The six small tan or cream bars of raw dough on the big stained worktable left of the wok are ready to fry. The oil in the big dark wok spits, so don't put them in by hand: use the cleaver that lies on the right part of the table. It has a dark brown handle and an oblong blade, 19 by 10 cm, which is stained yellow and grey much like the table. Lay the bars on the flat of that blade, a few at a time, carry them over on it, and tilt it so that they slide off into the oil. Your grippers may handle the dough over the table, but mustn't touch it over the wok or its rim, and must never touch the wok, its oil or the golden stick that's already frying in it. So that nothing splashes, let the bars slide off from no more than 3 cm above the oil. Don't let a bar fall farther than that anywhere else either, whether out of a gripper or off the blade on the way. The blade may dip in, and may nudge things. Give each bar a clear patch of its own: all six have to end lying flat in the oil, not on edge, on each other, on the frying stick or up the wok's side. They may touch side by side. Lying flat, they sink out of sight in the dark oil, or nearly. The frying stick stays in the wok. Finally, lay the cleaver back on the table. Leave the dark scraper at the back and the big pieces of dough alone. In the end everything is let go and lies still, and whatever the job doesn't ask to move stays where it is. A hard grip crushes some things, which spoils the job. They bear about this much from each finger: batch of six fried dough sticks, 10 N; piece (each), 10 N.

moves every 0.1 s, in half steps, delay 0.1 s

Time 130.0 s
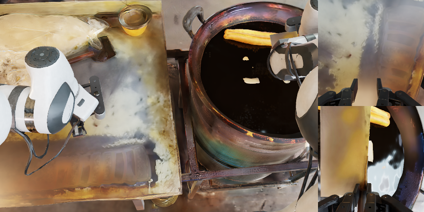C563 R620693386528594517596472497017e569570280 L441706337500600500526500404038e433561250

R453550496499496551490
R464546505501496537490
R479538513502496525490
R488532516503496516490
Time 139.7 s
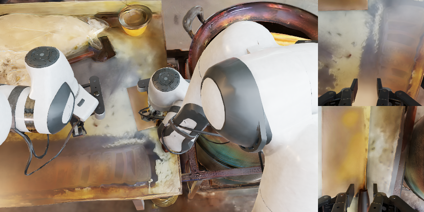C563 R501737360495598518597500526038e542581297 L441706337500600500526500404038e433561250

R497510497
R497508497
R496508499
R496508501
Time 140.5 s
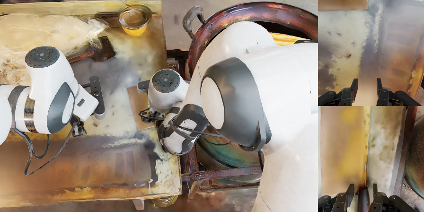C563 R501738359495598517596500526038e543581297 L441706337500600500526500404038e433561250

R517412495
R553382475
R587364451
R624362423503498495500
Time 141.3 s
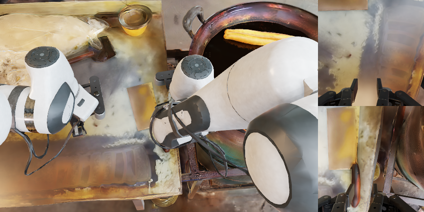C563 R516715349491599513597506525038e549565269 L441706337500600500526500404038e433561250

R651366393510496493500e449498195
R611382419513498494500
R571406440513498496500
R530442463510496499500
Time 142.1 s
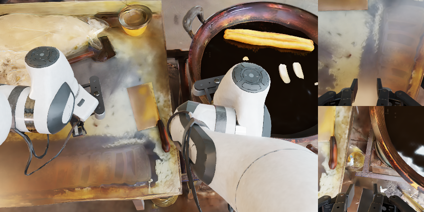C563 R541697333498599515597498524038e540564226 L441706337500600500526500404038e433561250

R489488499504496507500
R491488499504496505500
R495488497
R499490496
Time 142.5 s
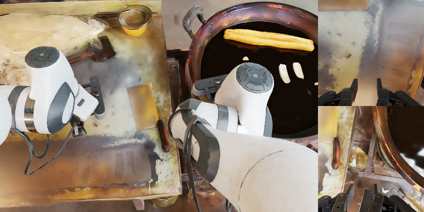C563 R540696333495599516597501526038e541564226 L441706337500600500526500404038e433561250

R501492497
R503496497
hold
hold
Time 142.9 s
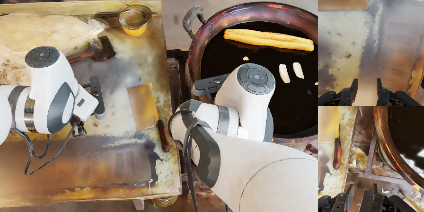C563 R540695332495598517596500526038e541565223 L441706337500600500526500404038e433561250

hold
hold
hold
hold
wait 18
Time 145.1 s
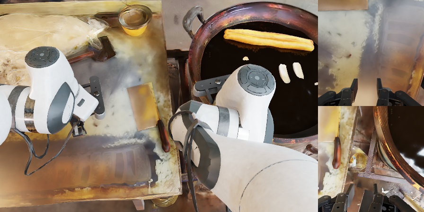C563 R540695332495599516596500526038e541565223 L441706337500600500526500404038e433561250

done
